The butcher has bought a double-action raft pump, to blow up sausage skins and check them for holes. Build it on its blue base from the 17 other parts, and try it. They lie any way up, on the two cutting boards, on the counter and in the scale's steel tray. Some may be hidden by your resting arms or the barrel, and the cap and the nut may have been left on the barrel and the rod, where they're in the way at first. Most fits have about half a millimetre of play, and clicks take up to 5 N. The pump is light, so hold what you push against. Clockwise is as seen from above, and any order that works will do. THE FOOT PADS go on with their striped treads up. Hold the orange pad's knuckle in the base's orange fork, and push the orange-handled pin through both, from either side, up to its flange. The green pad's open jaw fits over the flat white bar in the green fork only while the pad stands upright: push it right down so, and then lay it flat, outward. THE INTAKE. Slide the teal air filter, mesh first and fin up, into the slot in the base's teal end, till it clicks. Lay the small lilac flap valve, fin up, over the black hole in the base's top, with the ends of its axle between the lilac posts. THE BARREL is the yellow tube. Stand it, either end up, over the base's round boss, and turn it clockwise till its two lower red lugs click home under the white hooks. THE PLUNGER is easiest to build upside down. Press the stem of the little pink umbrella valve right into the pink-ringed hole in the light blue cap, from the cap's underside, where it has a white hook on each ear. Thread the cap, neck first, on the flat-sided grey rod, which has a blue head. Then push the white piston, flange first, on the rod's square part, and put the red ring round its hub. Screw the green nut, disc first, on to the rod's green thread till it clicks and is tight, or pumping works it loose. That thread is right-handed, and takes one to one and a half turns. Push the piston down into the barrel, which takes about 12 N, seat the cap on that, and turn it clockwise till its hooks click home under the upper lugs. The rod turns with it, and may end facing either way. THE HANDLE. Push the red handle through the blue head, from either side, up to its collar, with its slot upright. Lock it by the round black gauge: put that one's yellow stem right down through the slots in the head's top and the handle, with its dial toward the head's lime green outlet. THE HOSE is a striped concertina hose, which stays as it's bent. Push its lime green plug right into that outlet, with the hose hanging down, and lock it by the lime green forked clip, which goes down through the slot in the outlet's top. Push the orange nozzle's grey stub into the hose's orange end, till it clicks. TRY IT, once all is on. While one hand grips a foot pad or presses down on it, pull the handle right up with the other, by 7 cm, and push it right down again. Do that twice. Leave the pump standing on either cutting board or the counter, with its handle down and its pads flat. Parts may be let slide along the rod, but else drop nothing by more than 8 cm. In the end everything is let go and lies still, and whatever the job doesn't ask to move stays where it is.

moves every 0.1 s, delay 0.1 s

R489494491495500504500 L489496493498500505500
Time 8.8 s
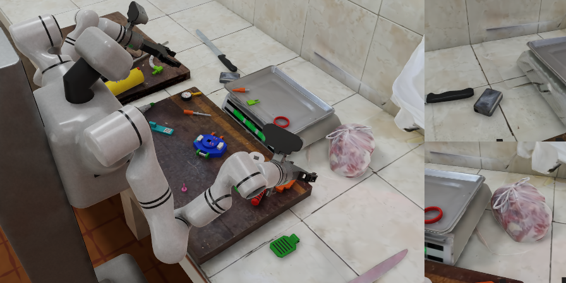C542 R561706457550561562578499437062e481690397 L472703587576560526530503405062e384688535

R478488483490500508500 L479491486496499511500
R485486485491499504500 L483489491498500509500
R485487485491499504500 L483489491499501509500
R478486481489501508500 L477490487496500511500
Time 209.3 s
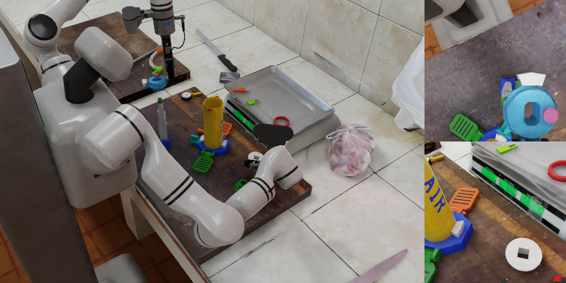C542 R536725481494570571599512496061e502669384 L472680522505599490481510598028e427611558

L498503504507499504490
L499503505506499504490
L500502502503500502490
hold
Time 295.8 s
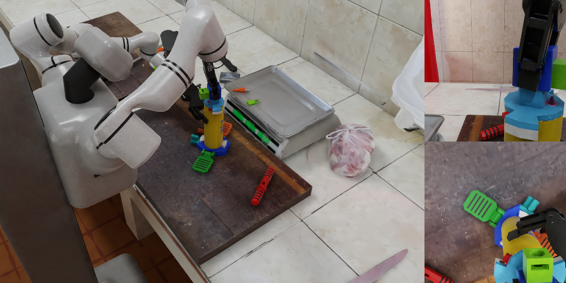C542 R504684511517598504481500598034e500608457 L504704510563526427424500435058e403670556

R499501501500516500490e493507509
R498502501499515500490e493507510
R498502500499515500490
R499501500500516500490
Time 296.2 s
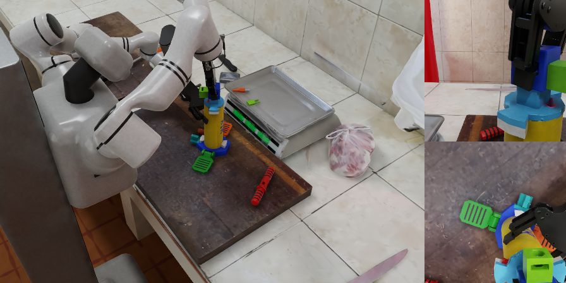C542 R504684511518598499505500600034e497609460 L504704510563526427424500435058e403670556

R499501500500516500490
R498502501500516500490
R498502501500515500490
R499501501500515501490
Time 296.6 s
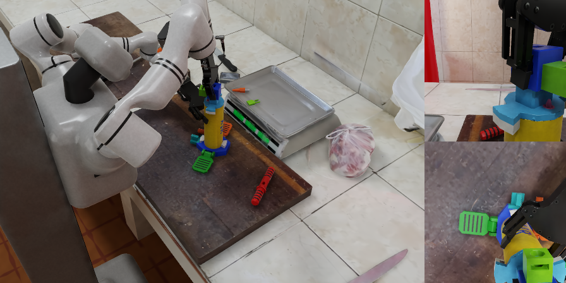C542 R504684511517598495528500596034e493610463 L504704510563526427424500435058e403670556

R499501501500516501490
R498502500500516500490
R498502500500510500490
R499501500500503500490
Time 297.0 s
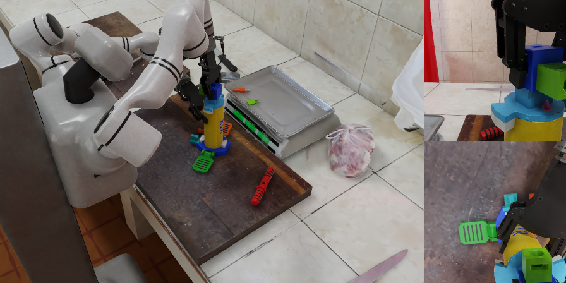C542 R504684511515598492547500588034e490611465 L504704510563526427424500435058e403670556

hold
hold
R499501500500501500514
R499501500500501500509
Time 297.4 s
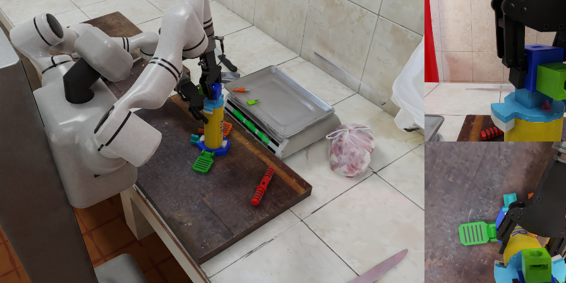C542 R504684511515598492548500588035e489611466 L504704510563526427424500435058e403670556

R499501500500500500506
hold
hold
hold
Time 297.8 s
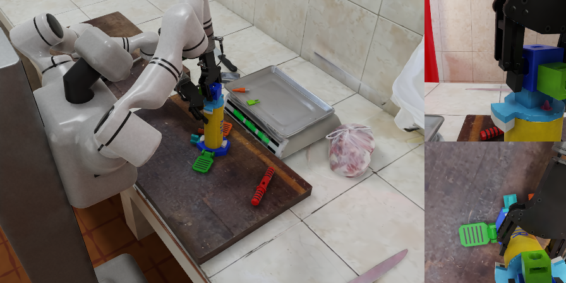C542 R503685511515598491549500587043e490611465 L504704510563526427424500435058e403670556

R491489504504501500500
R482478509507501499500
R485480508506499499500
R482486509508499499500
R474487512512500498500
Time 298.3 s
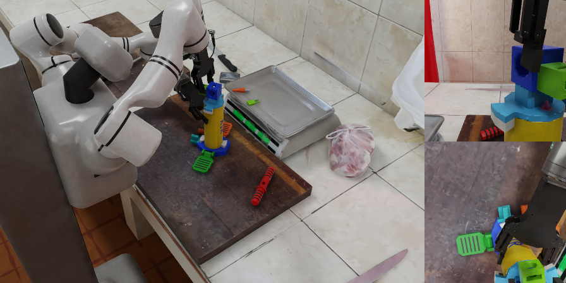C542 R498679514516599499550492586043e491606463 L504704510563526427424500435058e403670556

R472486513513499499500
R474486513513500499500
R473485515514501498500
R474486515512500498500
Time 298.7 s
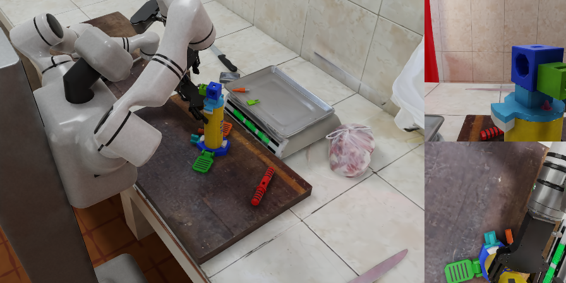C542 R487674519518597517552476582043e493601458 L504704510563526427424500435058e403670556

R493480516507501499500
R510475518502504501500
R513477516501505502500e488501509
R518488502495503502500e487505512
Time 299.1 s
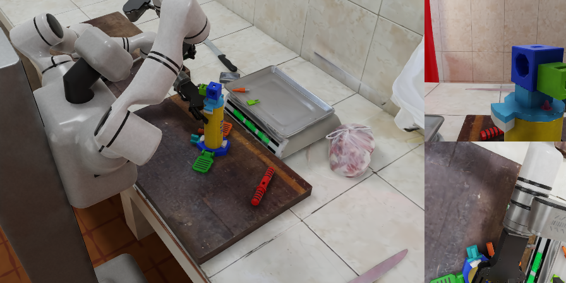C542 R485665526519595524554469578043e490599459 L504704510563526427424500435058e403670556

R527495489488501502500
R529496488488503502500
R516503480489500501500
R508510472490498501500
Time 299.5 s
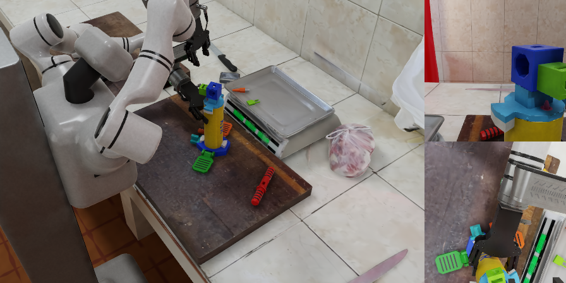C542 R495663522517598511556481581043e484601464 L504704510563526427424500435058e403670556

R507511470490496501500
R508507478493498501500
R504506483495498500500
R503505484495498500500
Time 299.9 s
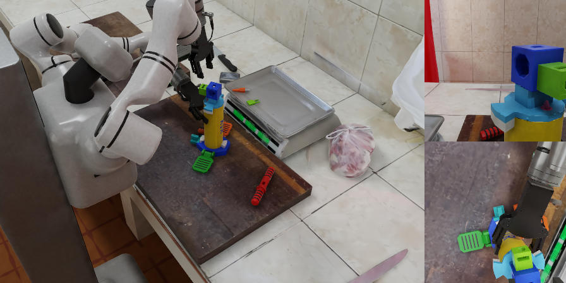C542 R498666512516599500553492584043e487602463 L504704510563526427424500435058e403670556

R503504486496498501500
R503504489497498501500
R502503490497498500500
R501503492
